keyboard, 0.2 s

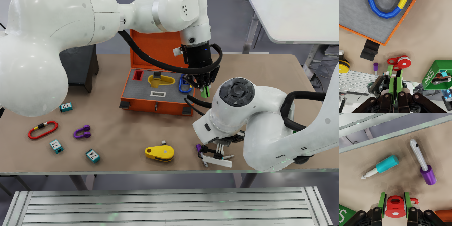R 172 687 495, 8 94 33, -97 0 25, 30. L 123 579 596, 22 90 -37, 86 0 51, 0. Camera 713, 1 75 66, 100 -2 0

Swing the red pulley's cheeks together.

R> f6 x30
